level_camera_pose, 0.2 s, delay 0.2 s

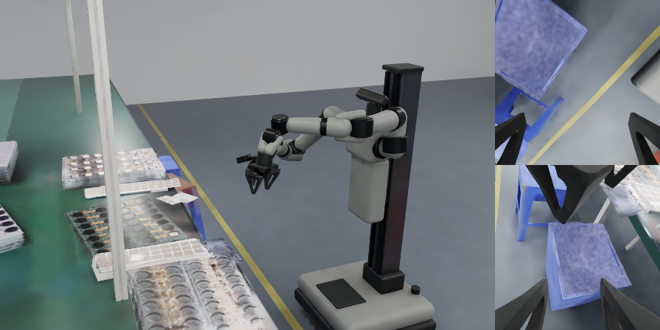R 48 738 1810, -6 45 -89, -95 -30 -9, 45. L 48 713 1706, -12 99 -10, 56 15 81, 89. Base. Camera 835, 0 34 94, 100 0 0
R512685703494545411405470491045 L512678677488599490556515581089 B500500500

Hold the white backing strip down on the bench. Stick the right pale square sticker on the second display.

R512685703494545411405470492045 L512678677487599490556515581089 B517489499
